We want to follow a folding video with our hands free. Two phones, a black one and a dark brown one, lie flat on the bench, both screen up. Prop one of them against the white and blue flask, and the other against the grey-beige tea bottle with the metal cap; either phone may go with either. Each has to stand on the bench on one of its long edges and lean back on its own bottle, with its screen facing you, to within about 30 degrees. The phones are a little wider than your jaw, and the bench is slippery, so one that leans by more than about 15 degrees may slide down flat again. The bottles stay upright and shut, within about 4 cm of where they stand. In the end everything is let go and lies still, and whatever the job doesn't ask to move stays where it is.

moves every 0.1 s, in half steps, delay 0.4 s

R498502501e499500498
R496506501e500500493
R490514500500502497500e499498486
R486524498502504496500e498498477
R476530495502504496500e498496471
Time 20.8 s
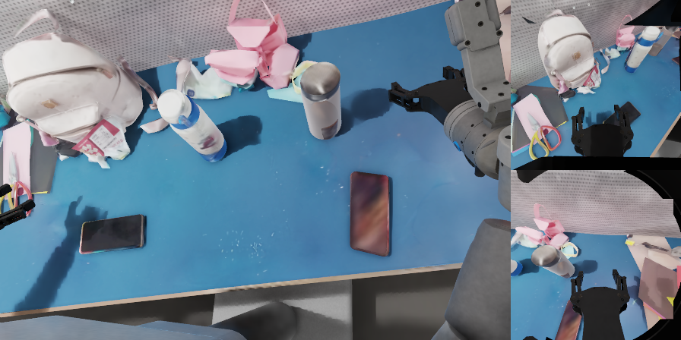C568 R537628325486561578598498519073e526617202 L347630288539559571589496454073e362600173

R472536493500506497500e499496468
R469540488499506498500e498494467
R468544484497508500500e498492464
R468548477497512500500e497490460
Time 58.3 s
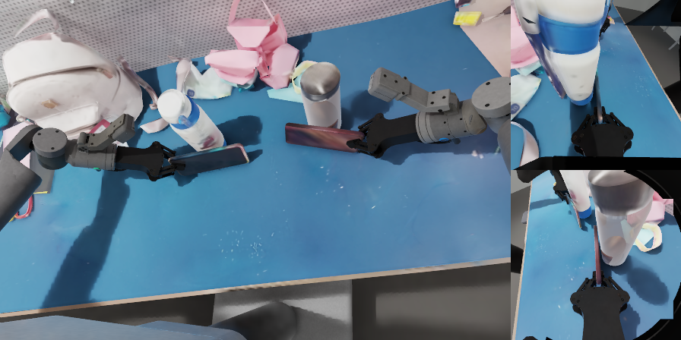C568 R509666316419557512525517595008e557585242 L420664309582557501513483402008e338597238

R502514496 L498518497
R504514495 L498516497
R504516495e497494510 L496518495
R500500500500500500493 L500500500500500500492
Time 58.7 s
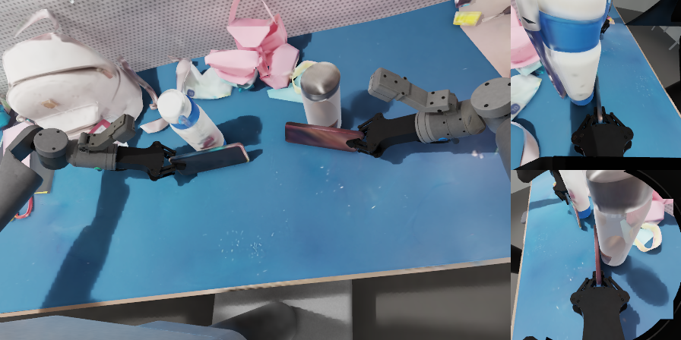C568 R509666317418557512525517595008e556585243 L420664310582557501513483402008e338597239

R500500500500500500493
hold
hold
hold
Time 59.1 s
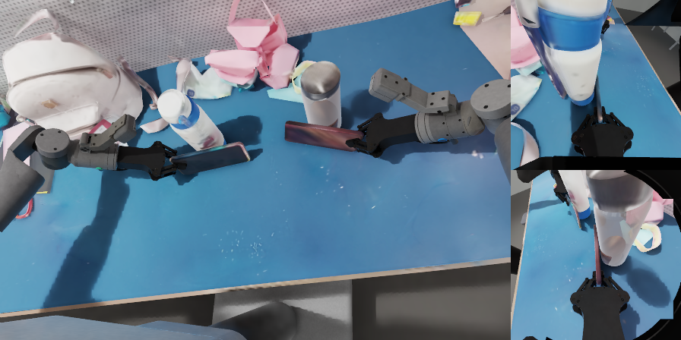C568 R509667317418556512525516595008e556585244 L420665310583556502513484402008e338597239

hold
R500502497500500500538 L500502500500500500537
R499500498500500500538 L500502500500500500537
R502500499500500500530 L500502500500500500530
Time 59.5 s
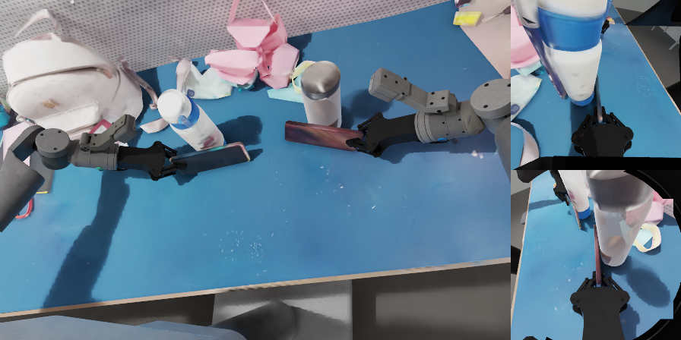C568 R509667317418556512525516595008e556585244 L420665310582557502513483402008e338597239

R503500500500500500511 L500502500500500500511
R520490497 L483490500
R532480496 L469478498
R551466495 L450468497
R557460493 L445462493
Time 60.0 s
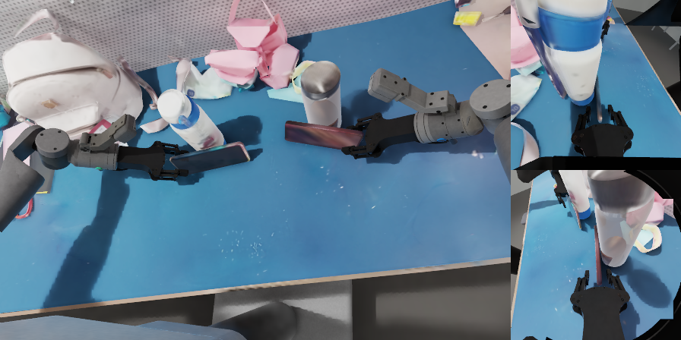C568 R509667317418555512525516595044e556584244 L420665310582557502513484402044e338596238

R562446483 L436450485
R561436472e543448468 L435440476e449428475
R538458481e529460478 L458464481e466448485
R516490491 L484492492
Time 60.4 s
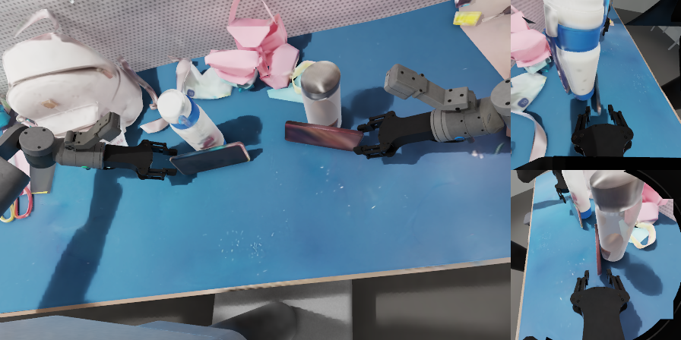C568 R517661315418555512525517595045e559581242 L412659310583556502513483402044e333592237

R496500498 L504500495
L502500496
hold
hold
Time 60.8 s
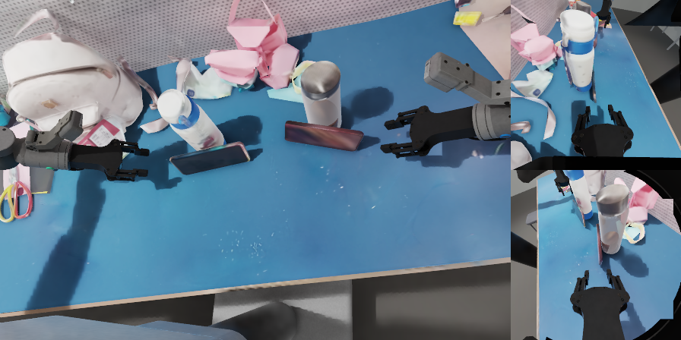C568 R526653312418556513526516595045e564575238 L403651307582557502514484402044e328583234

hold
hold
hold
hold
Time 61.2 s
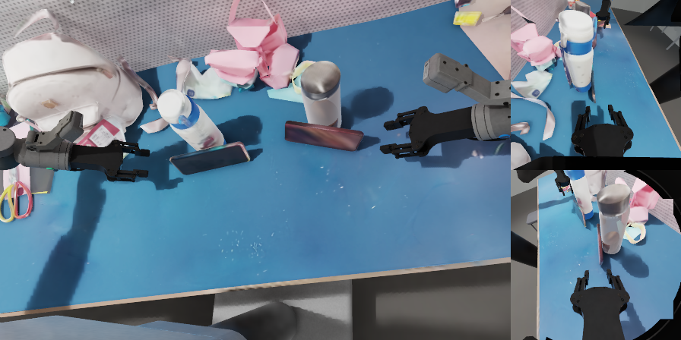C568 R525654311418556512525517595045e564575238 L403651307582557502513484402044e327583234

hold
hold
hold
hold
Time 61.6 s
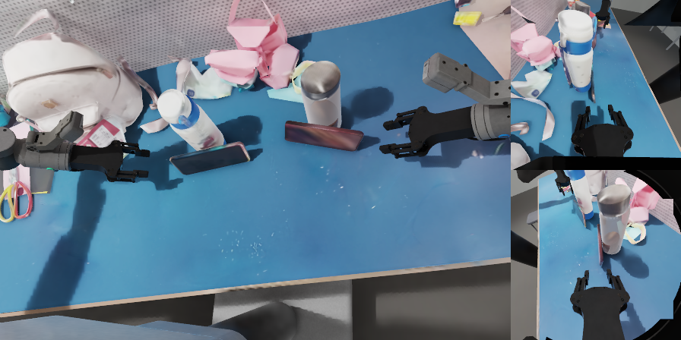C568 R525653311418555512525516595045e564575238 L403651307582557502513484402044e327583234

hold
hold
hold
hold
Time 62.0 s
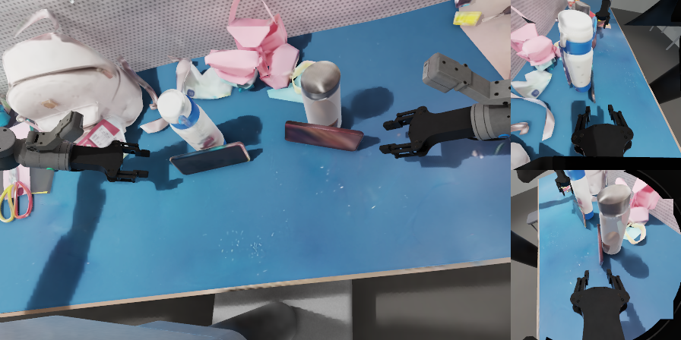C568 R525653311418555512525516595045e564575238 L403651307582557502513484402044e327583234

done
